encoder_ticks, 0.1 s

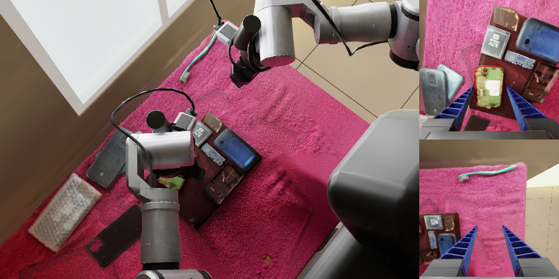R joints -52 -54 47 -92 -58 79 -43, 442 -249 95, 26 -1 -97, -3 -100 1, 59. L joints -57 19 -43 -68 48 83 116, 424 29 44, 6 -19 -98, -95 -31 0, 81. Camera 169 193 1183, 20 -22 -95, -76 -65 -1
1452,1433,2586,996,1392,2942,1554,59,1398,2268,1564,1269,2593,2989,3364,81

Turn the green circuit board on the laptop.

1452,1433,2586,996,1392,2942,1554,58,1387,2270,1554,1282,2604,2985,3364,67
